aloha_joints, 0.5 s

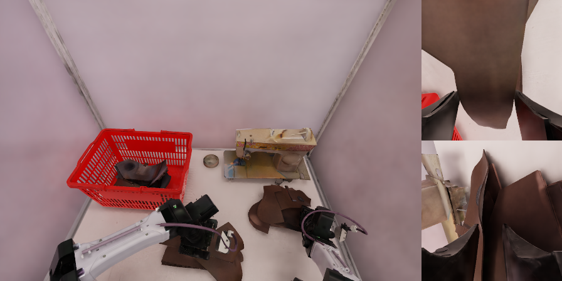R joints -26 68 20 13 6 83, 302 -435 66, 68 -44 -58, -59 14 -80, 25. L joints -60 94 83 -63 8 47, 168 20 148, -2 -31 -95, -96 28 -8, 61. Camera -68 -22 878, 71 -2 -71, -3 -100 0
[-1.040, 1.636, 1.455, -1.105, 0.138, 0.816, 0.71, -0.455, 1.189, 0.347, 0.230, 0.101, 1.441, 0.29]

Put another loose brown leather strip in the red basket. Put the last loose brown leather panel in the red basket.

[-0.744, 1.547, 1.747, -1.318, 0.344, 0.406, 0.54, -0.453, 1.263, 0.385, 0.288, 0.121, 1.441, 0.29]
